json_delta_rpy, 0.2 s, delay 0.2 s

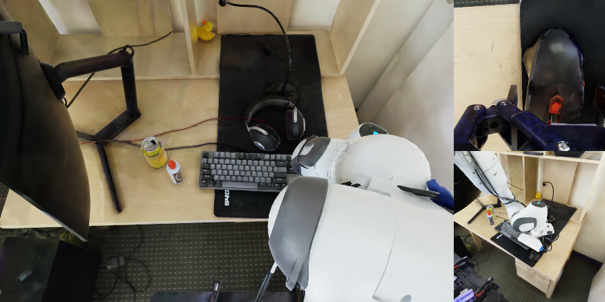R 491 -237 35, 1 -1 -100, 4 100 -1, 83. Camera 167 87 936, 45 0 -89, 0 -100 0

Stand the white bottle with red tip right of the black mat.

{"arm": {"position": {"x": 3.4, "y": 33.4, "z": 21.7}, "rotation": {"roll": 0.0, "pitch": 0.0, "yaw": 0.6}, "grip": 1.00}}
